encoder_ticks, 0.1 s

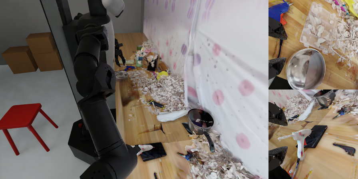R joints -14 -84 62 -34 -94 74 84, 152 -599 139, 45 62 -64, -71 -19 -68, 53. L joints 76 42 41 -126 6 7 -50, 156 379 74, 26 -45 -86, -88 -47 -3, 44. Camera 115 -909 742, 10 79 -61, 99 -13 0
1892,1097,2756,1658,977,2893,3005,53,2917,2523,2520,612,2121,2129,1483,44

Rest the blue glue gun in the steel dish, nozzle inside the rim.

1892,1097,2756,1658,977,2893,3005,54,2830,2493,2526,641,2224,2249,1528,51
